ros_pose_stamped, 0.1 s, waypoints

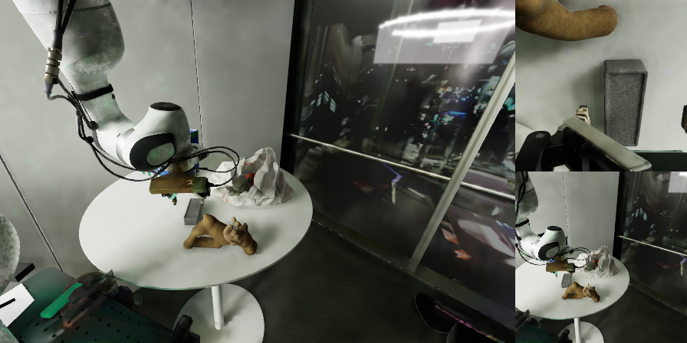R 498 119 79, 21 11 -97, -47 88 0, 83. Camera 35 -314 500, 83 33 -44, 39 -92 4
pose: {position: {x: 0.4979, y: 0.1189, z: 0.0788}, orientation: {x: -0.241, y: 0.963, z: 0.029, w: 0.118}}
gripper: {position: 0.0830}

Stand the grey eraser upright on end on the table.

pose: {position: {x: 0.5059, y: 0.1188, z: 0.0192}, orientation: {x: -0.249, y: 0.961, z: 0.030, w: 0.116}}
